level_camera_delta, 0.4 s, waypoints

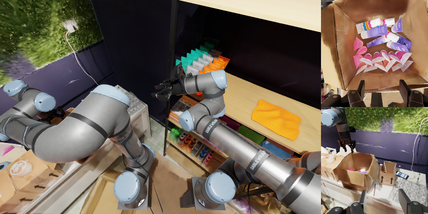R -28 481 482, -86 45 25, 28 0 96, 55. L -619 701 427, -1 100 3, 60 -2 80, 60. Camera 1097, 0 78 62, 100 0 0

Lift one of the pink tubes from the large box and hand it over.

R466511509501497502499 L472515497497493498499
